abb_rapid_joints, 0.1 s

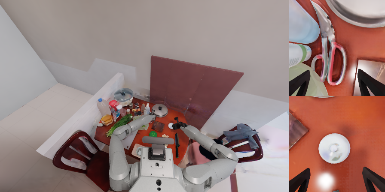R joints -50 -64 77 98 -82 -34 -15, 618 -292 109, 53 22 -82, 38 -92 -1, 80. L joints 58 22 -79 -69 102 42 -48, 729 17 82, 43 -3 -90, -23 -97 -8, 73. Camera -97 57 1383, 69 4 -72, 6 -100 -1
T_ROB_R: MoveAbsJ [-50.4,-63.6,77.2,97.9,-82.5,-33.8,-15.3], vmax, fine, tool0;
T_ROB_R: g_MoveTo 79.8;
T_ROB_L: MoveAbsJ [58.3,21.7,-79.1,-68.8,102.2,41.9,-48.5], vmax, fine, tool0;
T_ROB_L: g_MoveTo 73.2;

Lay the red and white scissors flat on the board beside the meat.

T_ROB_R: g_MoveTo 81.3;
T_ROB_L: MoveAbsJ [61.7,20.7,-84.2,-66.4,106.8,40.4,-48.5], vmax, fine, tool0;
T_ROB_L: g_MoveTo 76.9;
